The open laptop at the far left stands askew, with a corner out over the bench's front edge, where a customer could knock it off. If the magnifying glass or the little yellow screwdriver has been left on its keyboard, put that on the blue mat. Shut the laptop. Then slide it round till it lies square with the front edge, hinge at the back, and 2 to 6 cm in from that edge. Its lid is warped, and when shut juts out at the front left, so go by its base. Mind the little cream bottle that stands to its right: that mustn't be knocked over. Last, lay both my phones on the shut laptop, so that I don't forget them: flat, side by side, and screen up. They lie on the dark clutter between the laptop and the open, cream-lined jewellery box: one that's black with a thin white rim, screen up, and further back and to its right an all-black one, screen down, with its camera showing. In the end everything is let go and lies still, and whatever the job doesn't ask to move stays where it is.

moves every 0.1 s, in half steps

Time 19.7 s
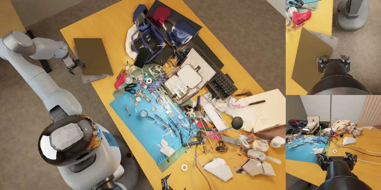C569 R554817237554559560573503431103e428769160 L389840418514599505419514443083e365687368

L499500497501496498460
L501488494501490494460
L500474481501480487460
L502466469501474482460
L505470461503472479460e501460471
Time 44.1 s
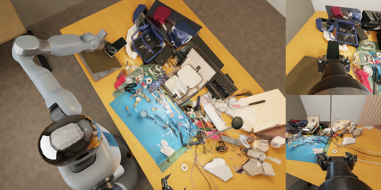C569 R554817237554559560573503431103e428769160 L452821456535584541570505428072e365708378

L442506507497506501490
L435508503497510501490
L419508510498510503490
L442506507499506502490e506468494
L442506507497506501490e509472496
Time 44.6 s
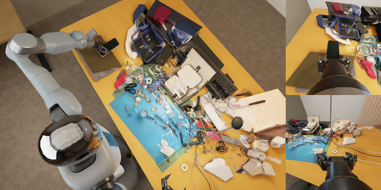C569 R554817237554559560573503431103e428769160 L438823456539585535563503423072e364700375

L435508503496510500490
L418510511498510503490
L440506510499506502490
L444512511499504502490
L437520511499506502490
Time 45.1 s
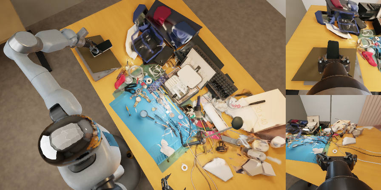C569 R554817237554559560573503431103e428769160 L423826457541586529557501418072e366698375

L424528513499506502490
L438542514
L446552516
L470546507
L482534506
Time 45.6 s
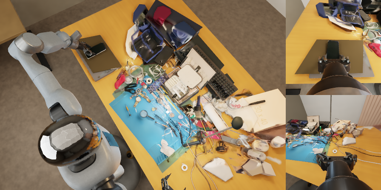C569 R554817237554559560573503431103e428769160 L411836459541587528555500416072e367704378

L494514506500500500517
L495504504500500500517
L497502501500500500514
L499502497500500500505
L499504497
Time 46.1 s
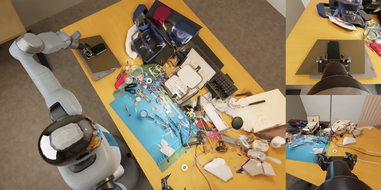C569 R554817237554559560573503431103e428769160 L411837460542586528555501416087e367705378

L497504498
L498502499
L499486497
L498468496
L493430496
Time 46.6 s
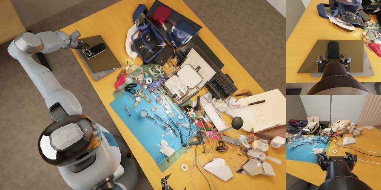C569 R554817237554559560573503431103e428769160 L410833459541587528555501417087e367702377

L493402496
L500430500
L505478499e507482497
L507504492e509498505
hold
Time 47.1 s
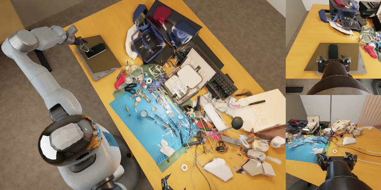C569 R554817237554559560573503431103e428769160 L409822458541587528555501417087e367693374

hold
hold
hold
R498498503502500501460 L529490494501498498513
R497494510502500504460 L558482489503496495513
R498496508501500503460e513482478 L550486486503498495509
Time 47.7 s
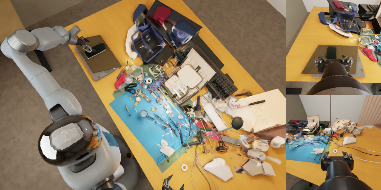C569 R554816237554559560572505431069e429769159 L416820457543585530556501417099e367692373

R493484524506496506472e526482469 L550488483502498497500
R481478540508494514484 L558482486503494495500
R482472545508496514492 L571478482504494493500
R484462553511494513500e547498472 L568482480503496495500
R483460560513494517500e571468445 L571480480503496495500
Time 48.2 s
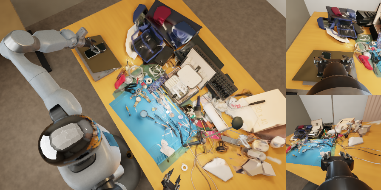C569 R550810248544559567573521435047e438767153 L430816454544583535561501421100e366690371

R477464561511492521500 L567480482503496495500
R482480538506494513500 L547488484
R482478538504494512500e560460462 L546490486502498497500
R479470550510496518500e582452456 L557490487505494496500
R475464560510492518500 L573490479504496493500
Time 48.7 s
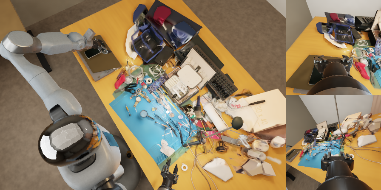C569 R545802261531559575571538440046e457758142 L444813452545580540564502423100e365691371

R484478537506496513500 L549496481
R486476543509496512500e561476483 L550498483502496497500
R478474557512494519500e580470483 L560498485505494496500
R474474559511492521500 L579498473502496492500
R481482559512494519500 L575500477502496492500
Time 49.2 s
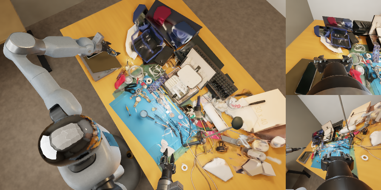C569 R539796275518555581565555448046e476753139 L459812448547576545567502426100e365698374

R484490558514494520500e598458496 L575500480504496493500
R484496558513494522500e610436496 L575500480504496493500
R482506552510492522500 L576500478504496493500
R484508553511494521500 L573500479503494495500
R486506554513494522500 L575500477503494495500
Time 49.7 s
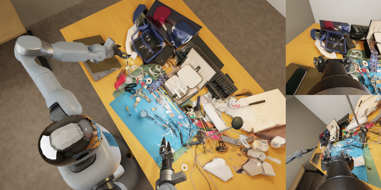C569 R534794291503546589555573460046e502740142 L477812444548572551572502430100e367712380

R483506555513494522500e651366552 L575498480504496493500
R488508551511494521500e699280616 L575502480504496493500
R489516545507494519500 L574502482504494493500
R475520557508490521500e619432621 L573504479504496493500
R474518554509492524500 L572506481504496493500
